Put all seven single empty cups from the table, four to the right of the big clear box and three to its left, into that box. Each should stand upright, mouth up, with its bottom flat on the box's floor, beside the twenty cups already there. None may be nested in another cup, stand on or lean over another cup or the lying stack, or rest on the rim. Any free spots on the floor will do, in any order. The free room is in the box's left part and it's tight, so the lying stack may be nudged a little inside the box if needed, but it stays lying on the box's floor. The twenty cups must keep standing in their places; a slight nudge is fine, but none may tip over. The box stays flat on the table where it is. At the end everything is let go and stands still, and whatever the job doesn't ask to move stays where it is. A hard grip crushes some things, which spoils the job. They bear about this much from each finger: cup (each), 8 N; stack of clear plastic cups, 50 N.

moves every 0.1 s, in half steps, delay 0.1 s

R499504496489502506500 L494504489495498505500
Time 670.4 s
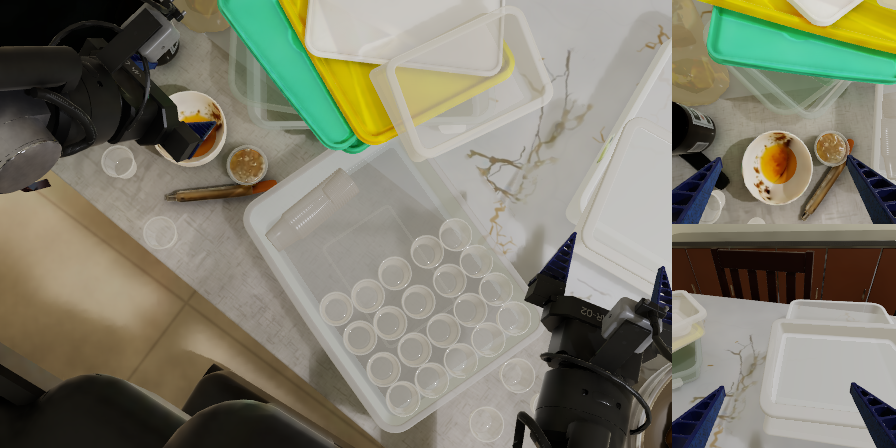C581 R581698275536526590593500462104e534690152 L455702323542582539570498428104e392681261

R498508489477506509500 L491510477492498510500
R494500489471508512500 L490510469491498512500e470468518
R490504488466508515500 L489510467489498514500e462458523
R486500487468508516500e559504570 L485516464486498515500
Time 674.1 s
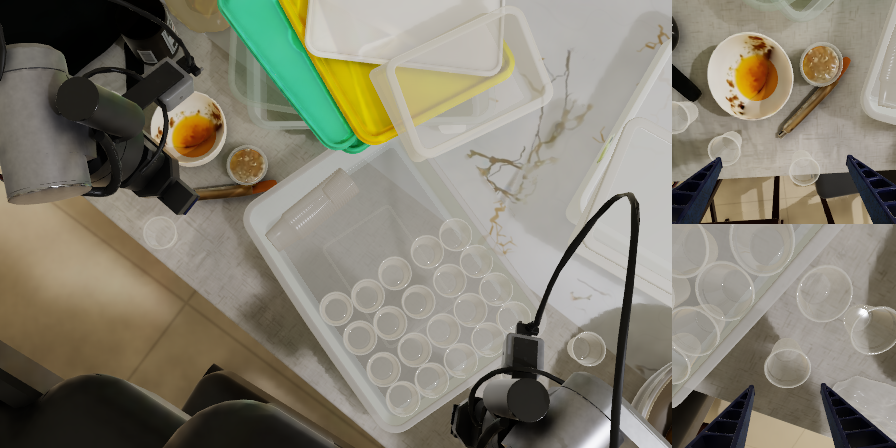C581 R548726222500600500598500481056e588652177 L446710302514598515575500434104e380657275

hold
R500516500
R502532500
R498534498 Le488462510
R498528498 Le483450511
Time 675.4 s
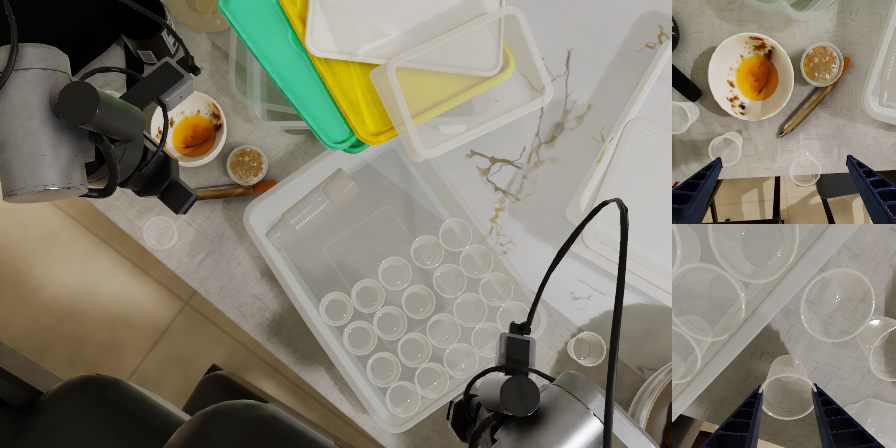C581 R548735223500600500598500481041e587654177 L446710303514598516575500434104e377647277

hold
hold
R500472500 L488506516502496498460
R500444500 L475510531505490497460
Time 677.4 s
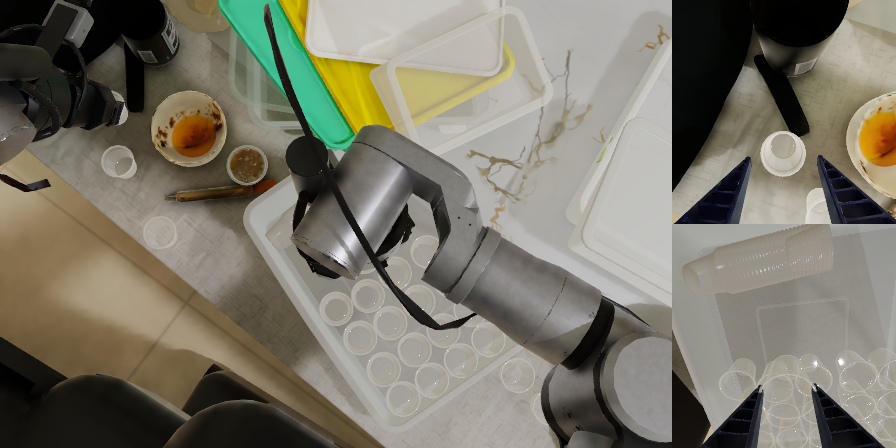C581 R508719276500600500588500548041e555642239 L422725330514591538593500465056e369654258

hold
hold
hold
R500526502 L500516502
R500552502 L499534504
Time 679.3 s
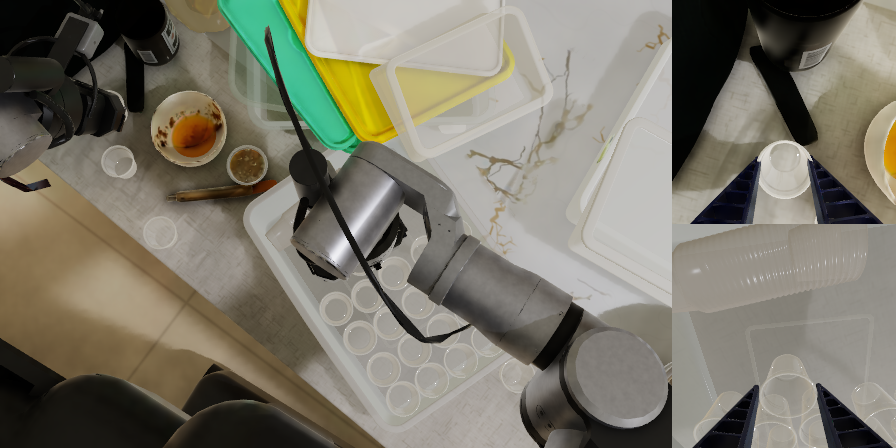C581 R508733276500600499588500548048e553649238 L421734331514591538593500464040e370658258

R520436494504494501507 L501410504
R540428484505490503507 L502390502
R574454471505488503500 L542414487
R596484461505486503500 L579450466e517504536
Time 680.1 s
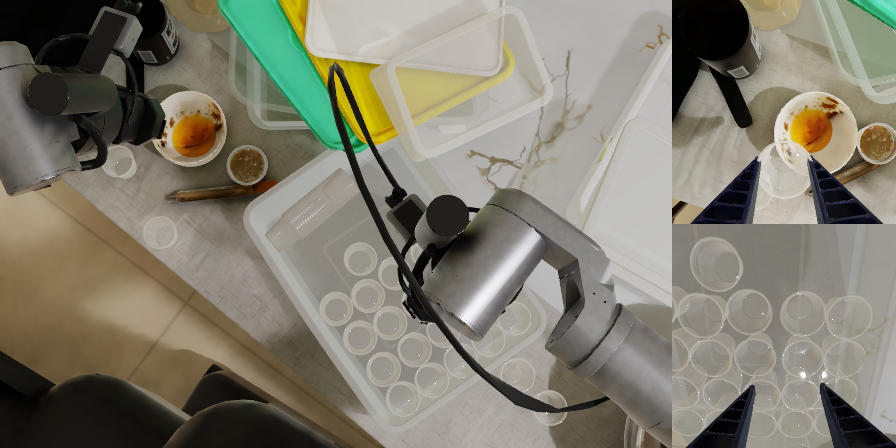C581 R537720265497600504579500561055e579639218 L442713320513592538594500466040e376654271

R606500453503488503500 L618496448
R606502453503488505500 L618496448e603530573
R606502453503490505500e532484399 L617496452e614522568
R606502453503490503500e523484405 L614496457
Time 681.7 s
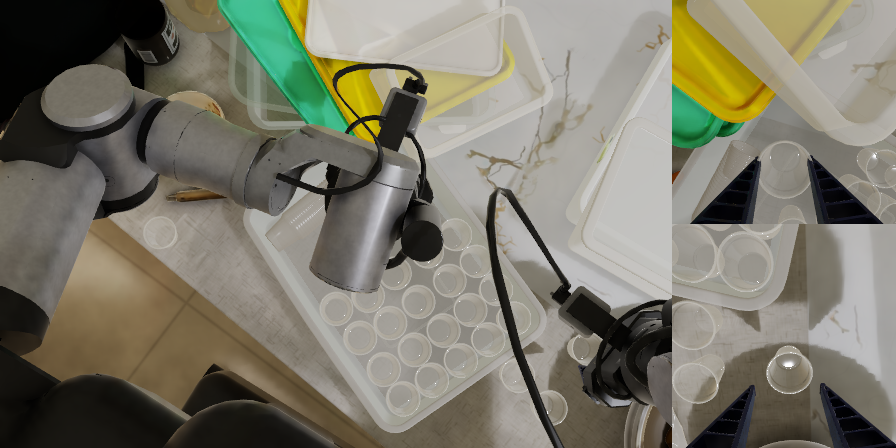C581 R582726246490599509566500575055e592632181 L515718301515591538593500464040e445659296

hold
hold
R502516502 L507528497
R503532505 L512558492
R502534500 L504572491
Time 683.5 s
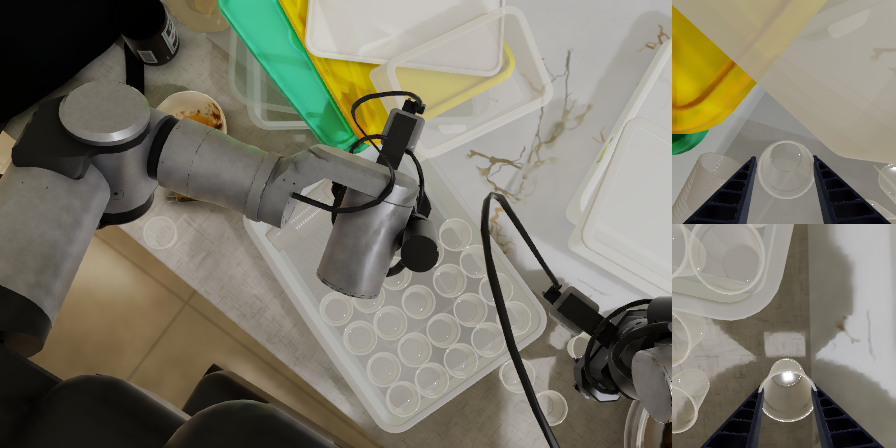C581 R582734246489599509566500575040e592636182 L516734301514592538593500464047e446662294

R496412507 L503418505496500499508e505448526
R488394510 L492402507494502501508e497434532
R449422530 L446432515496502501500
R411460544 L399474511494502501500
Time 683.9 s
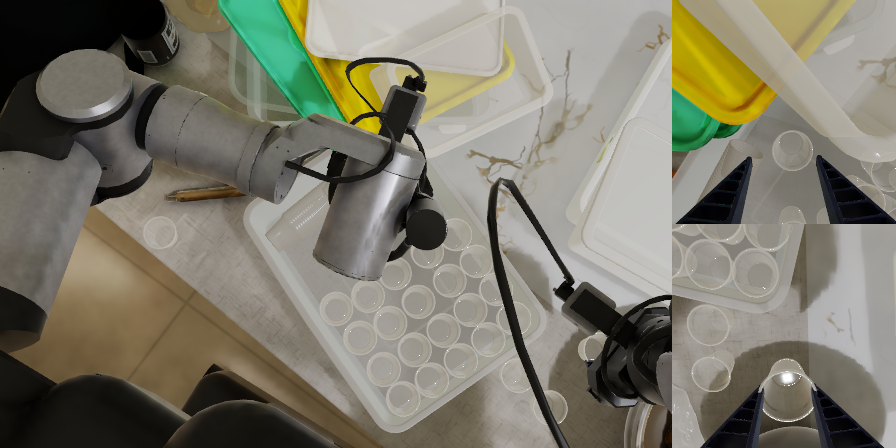C581 R579718248489599509566501575040e592630182 L514719302513593534593500464055e443654298

R386486547e490538567 L373498509491500504500
R389496550e483546578 L380498507491502502500
R387500549 L380498507491502502500e377454500
R391498548 L378498506491500502500e376446487
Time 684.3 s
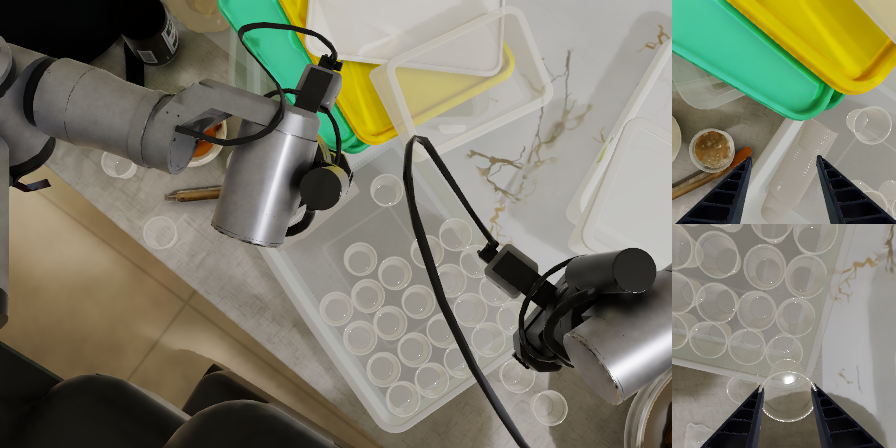C581 R557715257489599509566500575040e590636196 L488717305511595529593500464055e419648301

R389500548 L377498508493500503500
R391500548 L378498506491502502500
R391500548 L376498508491502504500
R393500549 L375498510493500505500
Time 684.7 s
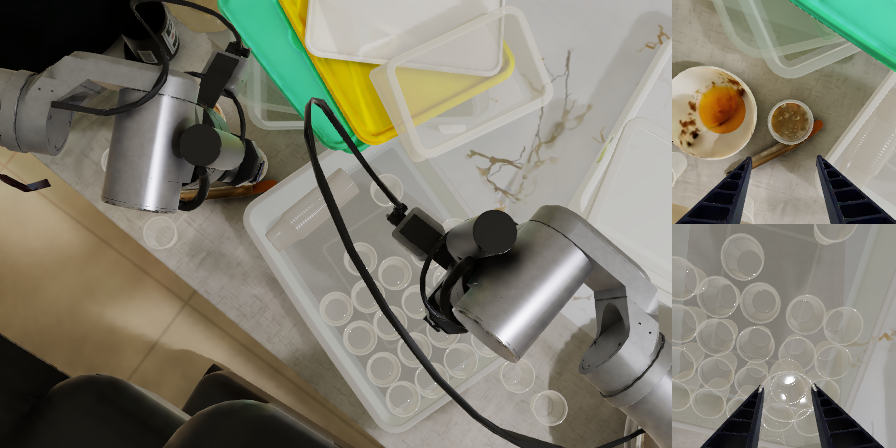C581 R533715267489599509566500575040e580641215 L462717307509597523593500464055e394634295

R393500549 L377500508491498504500
R393500551 L376500508491498504500
R402502546 L385510512493498503500
R411504542 L393524512493498505500
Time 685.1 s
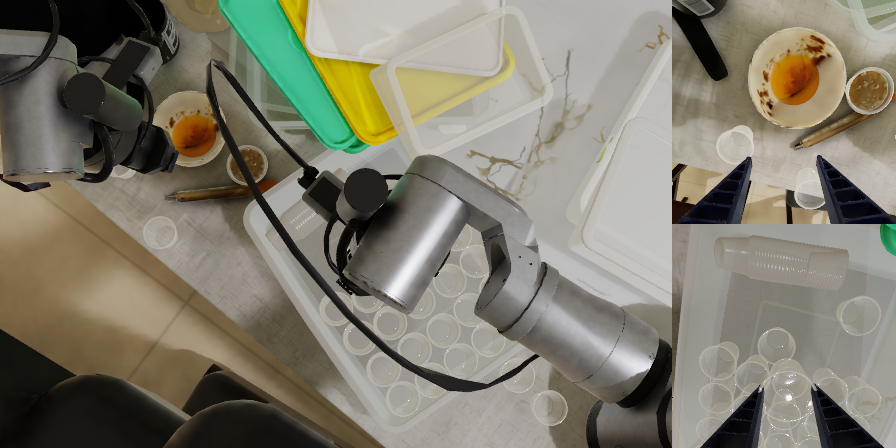C581 R510716277489599509565501576040e564644232 L438717309508598517593499463055e380615283

R438514530 L431540506495498505500
R461524520 L466550505497496503500
R483518511 L492532500
R495506503 L496510501
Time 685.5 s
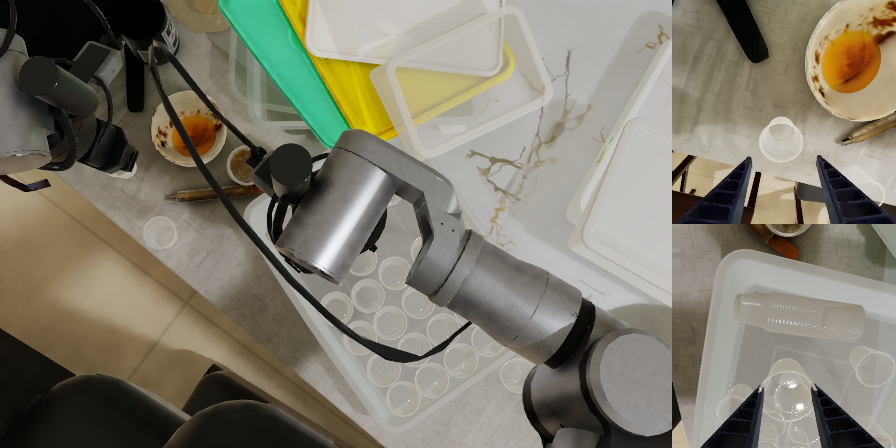C581 R498719283489599509565500576040e553645239 L426725310505599513593500464055e379612280

L499500504
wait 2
R500526500 L499516504
R498554500 L499534504
R499564494 L498538500
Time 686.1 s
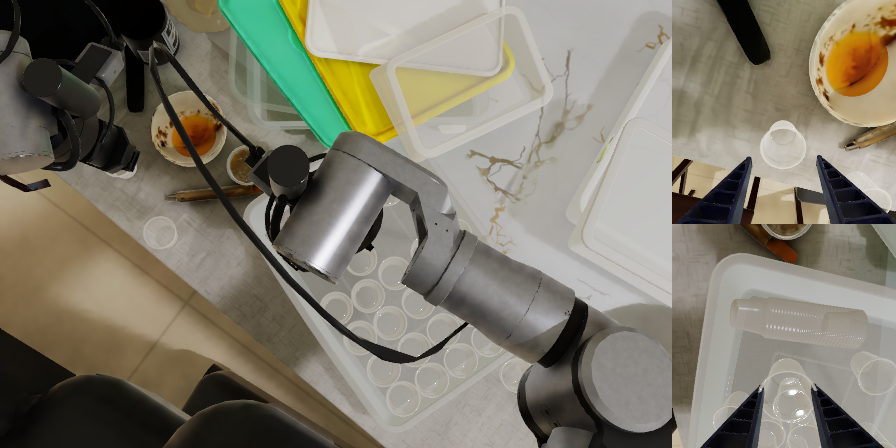C581 R497723283489599510565500576040e552647239 L426727310505599513593500464055e379614281

R501558496 L498532500
R500542498 L498524500
R500526498 L498520500
R500512500 L498512500
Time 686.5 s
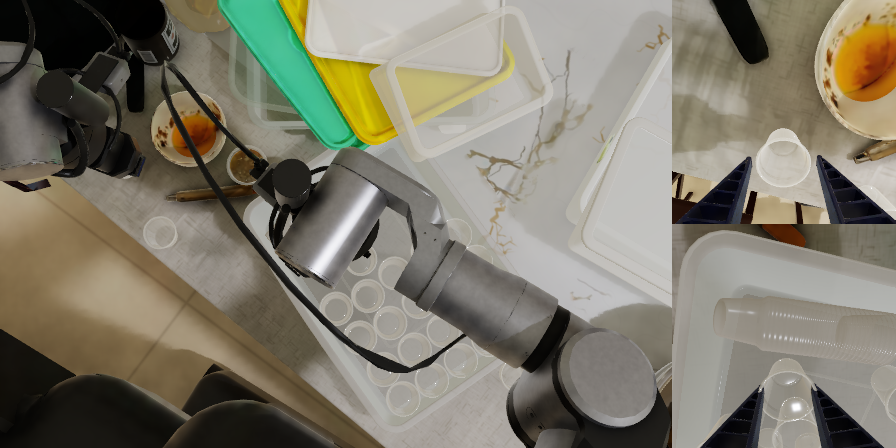C581 R497733283489599509566500576040e551652238 L425733310505599513593500464055e379619282

R500506500 L498506500
R498502500500500500508 L498502500500500500483
R498502500500500500508 L500502500500500500483
R498500500500500500505 L500502500500500500491
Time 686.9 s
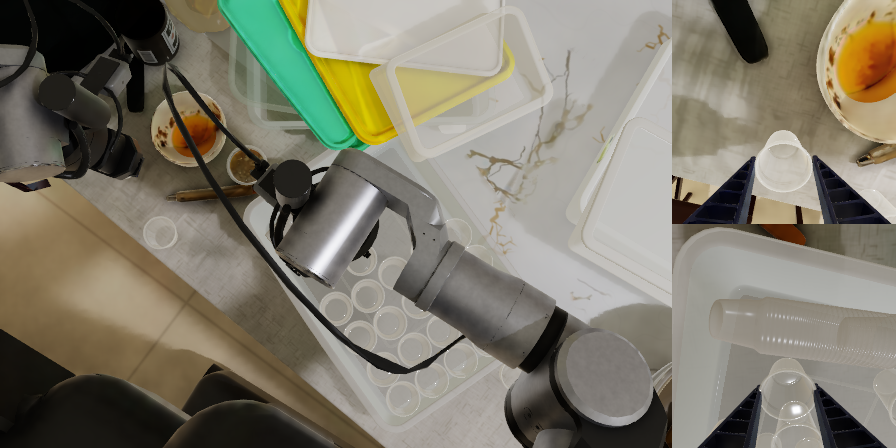C581 R497734283489599509566500576045e550653238 L425734310505599513593500464044e379620283

hold
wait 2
R503476497 L498470500
R505452495 L498440500
R530432482500500500508 L518408500500500498500
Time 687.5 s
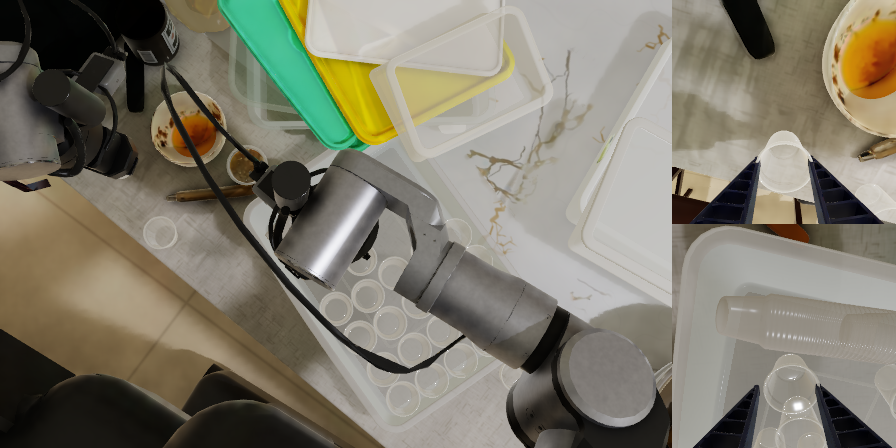C581 R497731282490599509566500575048e552652237 L424731310504599513594500465041e379617282

R551428464500500500508 L530392494500496498500
R577456445 L574426487502494498500
R591486430 L614470475502492500500
R600500417 L636490466501492496500
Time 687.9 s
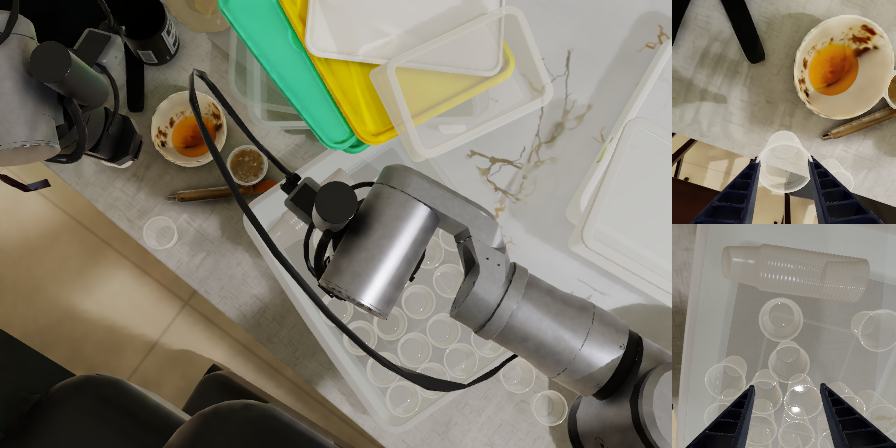C581 R510720273490599509566500575055e565646230 L433715308502599513596501472041e381613282

R595500418 L633494469501492496500
R595500420 L631498469500492498500e591628563
R595500420 L629498473500490498500e611612555
R597500421 L629498473501488496500
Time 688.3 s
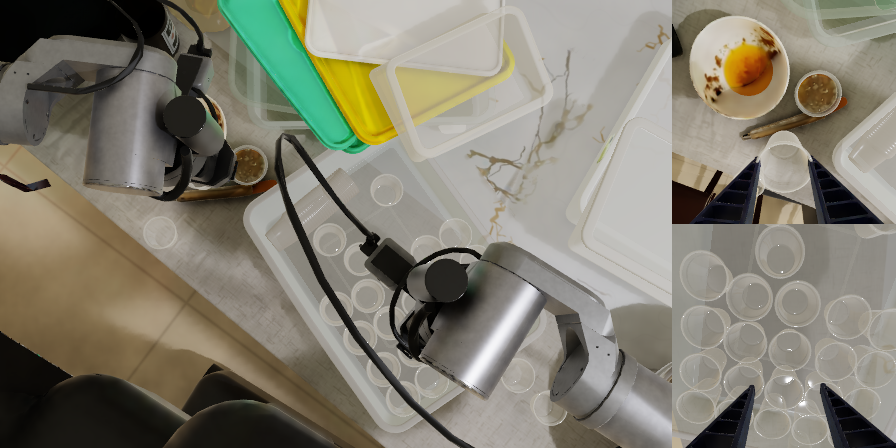C581 R532721257490599509566500575055e583643210 L460716301502599513598501480041e396637295

R599500421e546472373 L626498474502488498500
R599500421e532464372 L624500474502490500500
R597500421 L624500476500488500500e636508515
R592502426 L616502476500488500500e623492506
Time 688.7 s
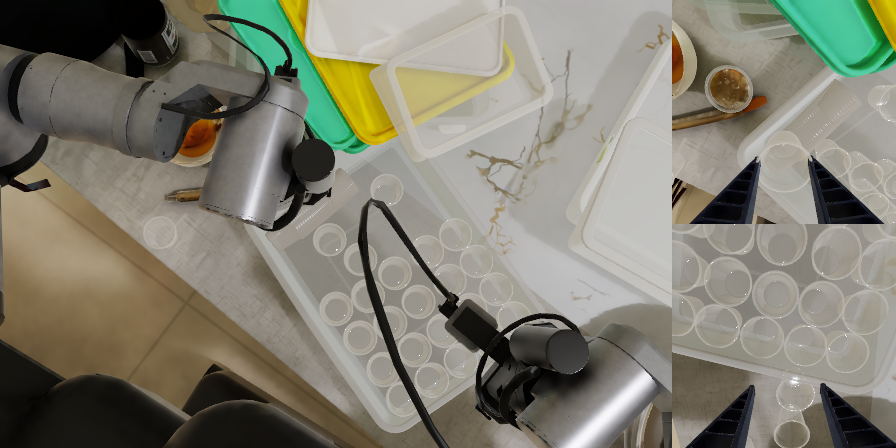C581 R553721240489599509565500576055e592636185 L487716295502599513599500490041e423650301

R587506431 L607502480502490500500
R559524453 L577514486502492500500
R535538473 L548524494502492500500
R511526486 L521516498e523488499
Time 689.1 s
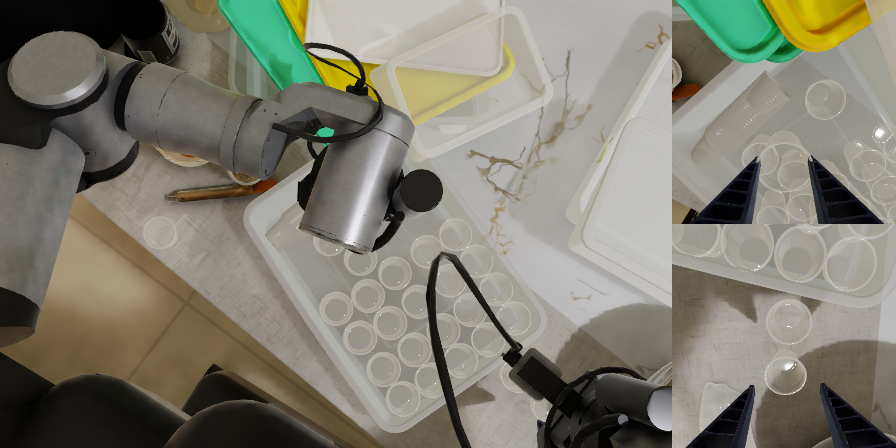C581 R567724229490599509565500576055e592627169 L506719291500599514600500497041e443650300

R506508493 L508502500e507480506
L501496506
hold
hold
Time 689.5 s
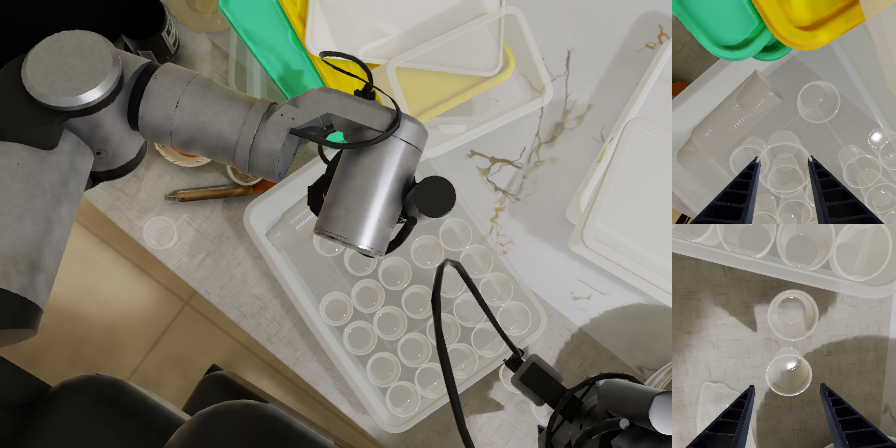C581 R568726228489599509566500575055e592628168 L507720291500599514600500498041e445649300

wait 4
R502516500 L502524498
R502532500 L502550498
R497534497 L497564497
R496528499 L494560499
R498524500 L496542499
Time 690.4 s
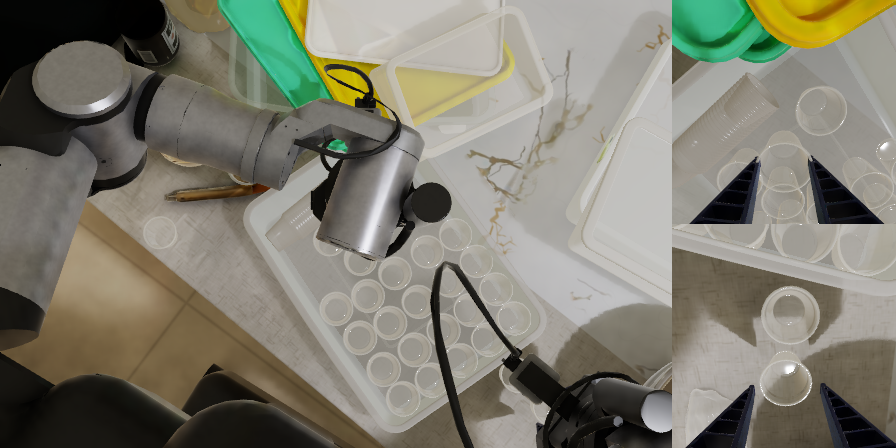C581 R569731228490599509565500576055e592630169 L508729291501599514600499499041e445652299

R498522500 L497528497
R498512500 L498514498e502496502
R496506499 L498508500e502492502
R498502500500500500483 L499502504500500500507
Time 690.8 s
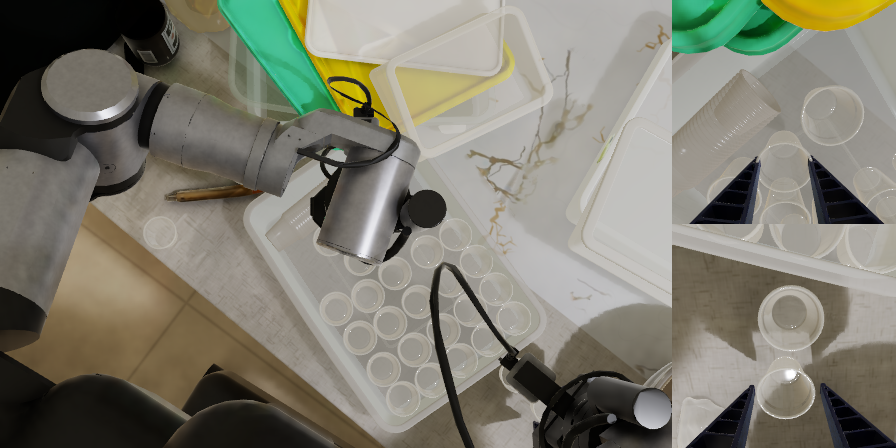C581 R569735228490599509566500576055e592633169 L508734290500599514600500498041e445654298

R496502499500500500483 L498502502500500500507
R496500499500500500491 L498502500500502500505
R496500499
hold
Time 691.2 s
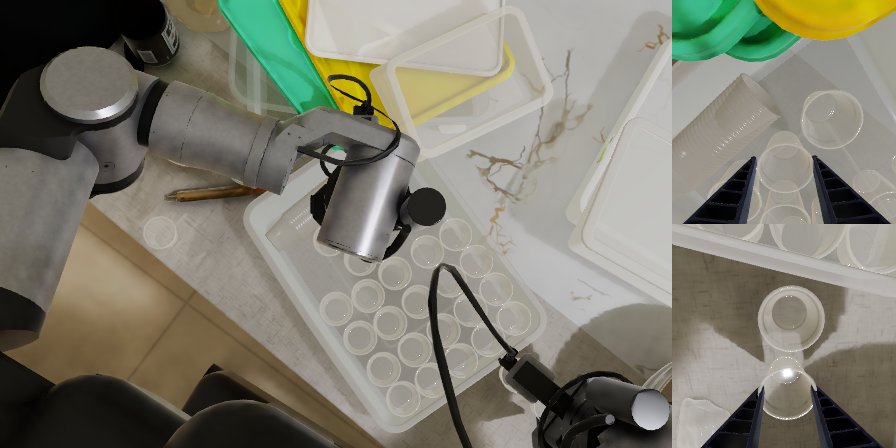C581 R569735228490599509565500576040e592632169 L508734291501599514600500498047e445653298

hold
R500474500 L499478496
R500448500 L499456494
R500414510502502498500 L484434490498500500508
R495396513502504500500 L462424488496500499508
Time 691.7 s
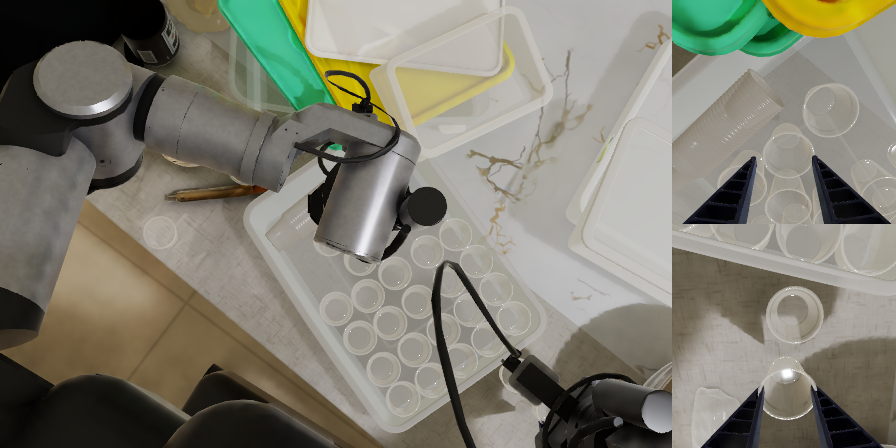C581 R568728227489599508566501575040e592629169 L506729290500599513600500498049e443651299

R471424549502508498500 L426450490496500499500
R446458578503512497500 L398482490494502499500
R425482592502510500500 L380500488492502500500e382472507
R428494595502512498500e490574612 L384498487494502499500e382466497
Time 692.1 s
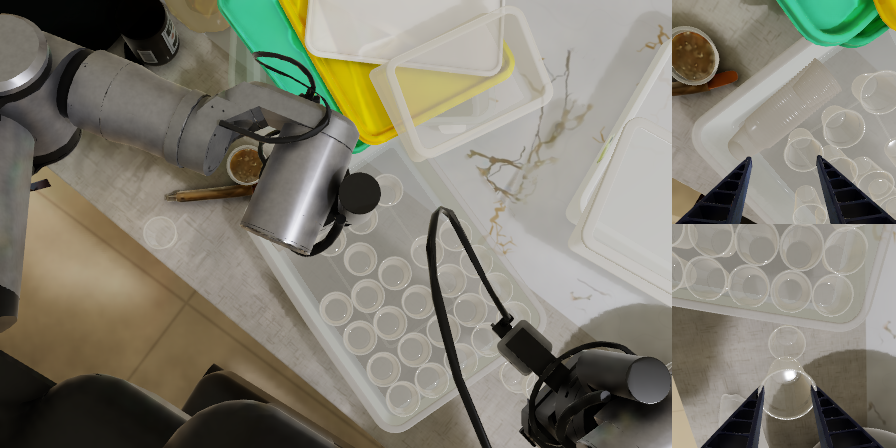C581 R559715238490599509572501569040e592629178 L489720289500600510600500499055e427645302

R426500595502512498500e475570615 L382498487494502501500
R424500594502512500500 L383500485492502500500
R428500595502512500500 L384500489494500501500
R429502593500514500500 L382500489494500501500
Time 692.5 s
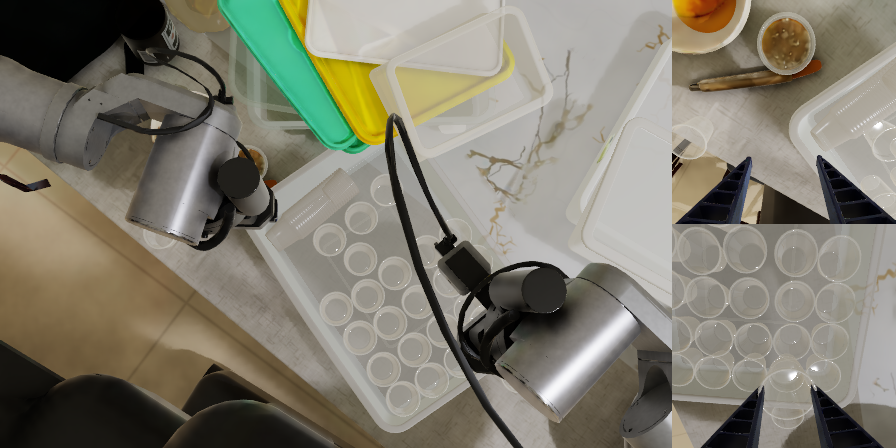C581 R543715257491599511579500562040e586642202 L464720287500600505600500498055e403636299

R431502592500514498500 L392504489494500501500
R431500592500514498500 L402508489494500501500
R435502584500512500500 L435522490
R442504580500512500500 L461536492
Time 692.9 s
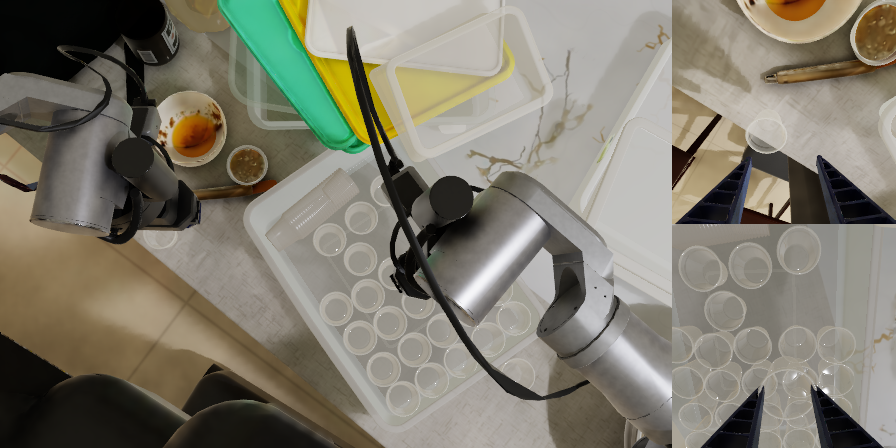C581 R528716276492599511584501554040e574646222 L443722286500600502600500498055e385623289

R461516555500510498500 L485524493
R476526536502508498500 L492508498
R490518516 L499502504
R499504506 L499500504
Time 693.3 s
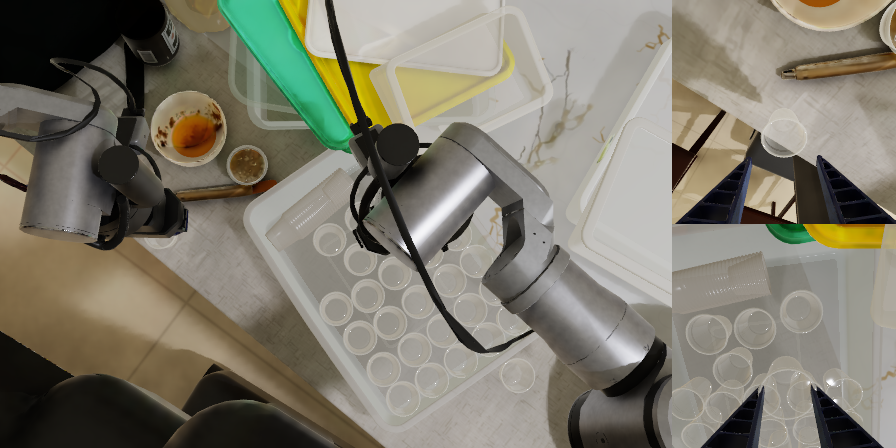C581 R520719286493599512587500549040e564647232 L440726284500600500600500498055e383623287

hold
hold
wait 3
R500526498 L502518502
R499552494 L504534501
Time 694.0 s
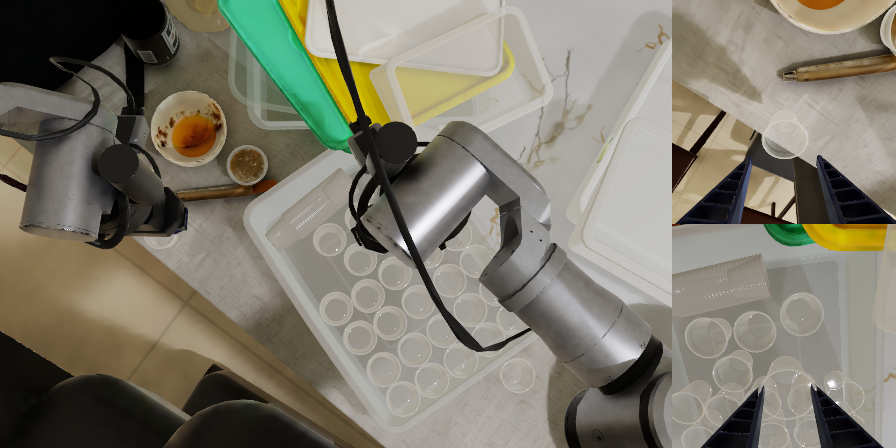C581 R520720286493599513588500548040e563648232 L440726285500600501600500498055e383624288

R498562489 L501536496
R499558496 L498530498
R498542498 L498524498
R499526496 L501522496
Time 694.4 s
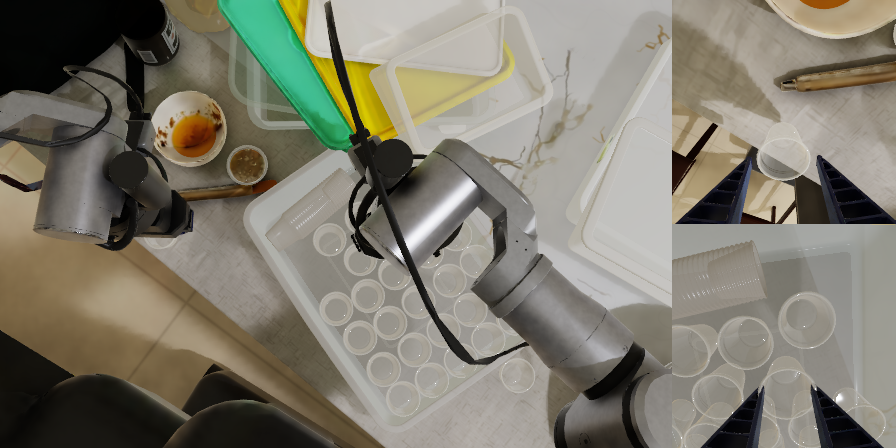C581 R520731286493599513588500548040e562653230 L440732286500600501600500498055e384628289

R498512500 L500514498
R498506500 L498506498
R498502500500498500509 L500502498498500500483
R498502500500498500509 L500502498498500500483
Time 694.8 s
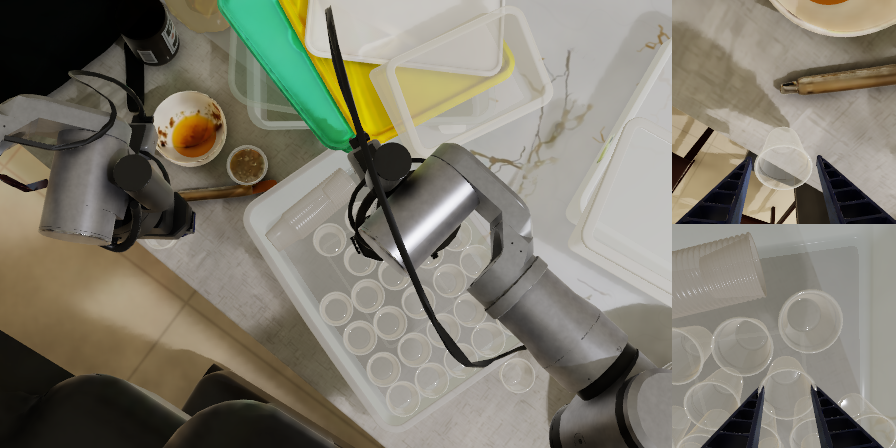C581 R520733286493599512588500548041e562654230 L440735285500600501600500498051e385630289

R498502500500500500505 L500502500498500500491
hold
hold
hold
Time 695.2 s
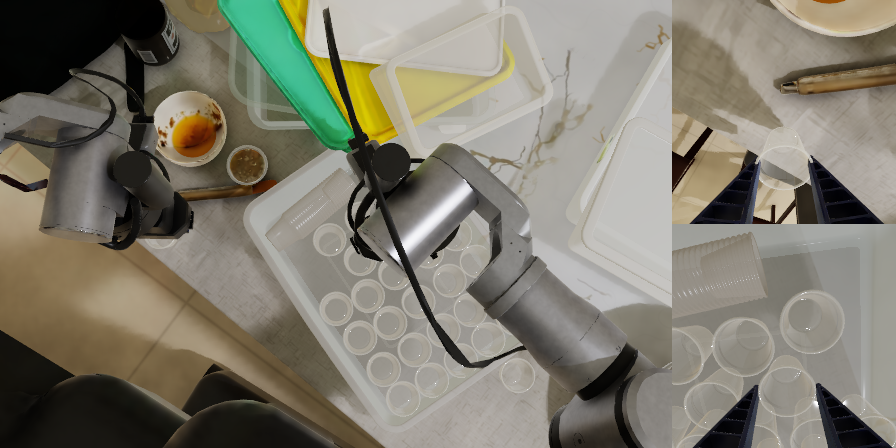C581 R520734286493599512587500548048e562654230 L440735285500600500600500498041e385629289

R503476497 L500472500
R504454493 L500442500
R521432478505500503507 L515410499502506498500
R536426459511500506507 L524394495502512498500
R558456431513500507500 L567426484502518498500
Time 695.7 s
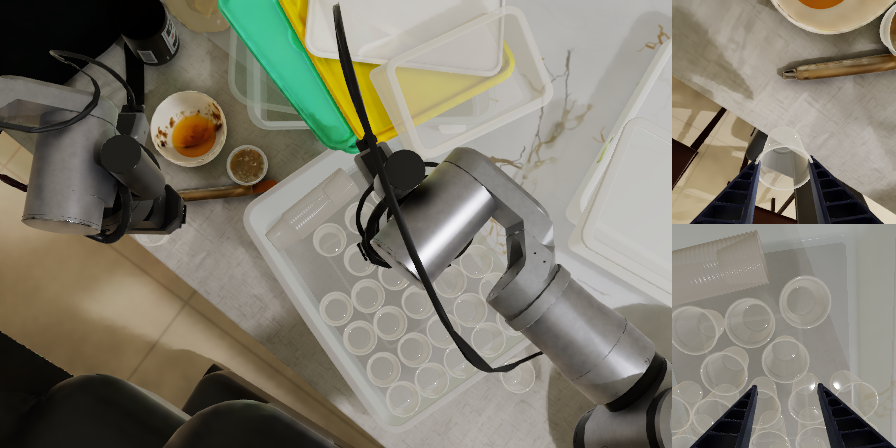C581 R523724282492599515588500548053e568651225 L441722285499600499600501497041e385624289

R568486410513498507500 L606466474502522498500
R577500400511498506500e578502357 L625488463500524498500e606610566
R574498403513498507500e564492348 L623496471500520498500e624602553
R574500403513500507500 L625500472500520498500
